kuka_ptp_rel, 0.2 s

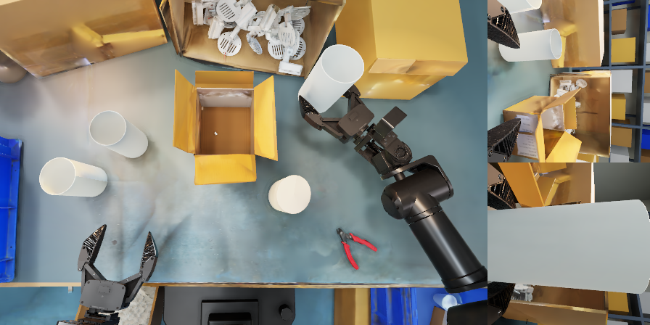R joints -27 -52 42 -86 -53 -7 19, 612 -199 202, 76 63 -15, 64 -77 -1, 83. L joints 72 7 7 -150 9 -4 -6, 278 221 219, 96 -16 -22, -16 -99 2, 92. Camera 308 1 871, 16 -5 -99, 0 -100 5

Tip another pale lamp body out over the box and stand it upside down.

R: PTP_REL {A1 -4.47, A2 2.49, A3 -1.34, A4 -1.53, A5 0.34, A6 6.68, A7 -0.71}
R: GRIP(72.6)
